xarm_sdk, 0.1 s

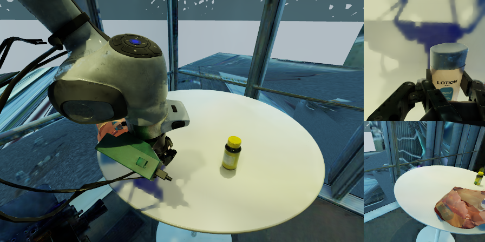R 444 -26 63, 19 24 -95, -26 95 19, 45. Camera 230 -322 420, 64 56 -53, 66 -75 0
arm.set_servo_cartesian([443.6, -26.4, 63.5, 168.6, 13.9, -167.6])
arm.set_gripper_position(435)

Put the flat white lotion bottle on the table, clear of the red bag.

arm.set_servo_cartesian([447.5, -29.2, 26.3, 170.0, 13.9, -166.5])
arm.set_gripper_position(57)
